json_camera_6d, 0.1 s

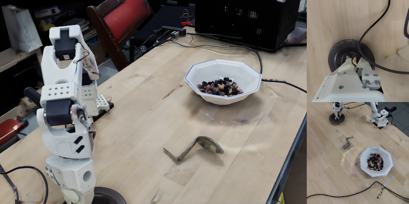R -115 160 489, 10 93 35, -75 -17 64, 20. Camera 430, -7 -82 -57
{"arm": {"position": [-0.115, 0.160, 0.489], "rotation": [-0.657, 0.328, -0.679, -0.747, -0.165, 0.644], "gripper": 0.020}}

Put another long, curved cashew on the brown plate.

{"arm": {"position": [-0.114, 0.158, 0.488], "rotation": [-0.657, 0.328, -0.679, -0.747, -0.165, 0.644], "gripper": 0.020}}
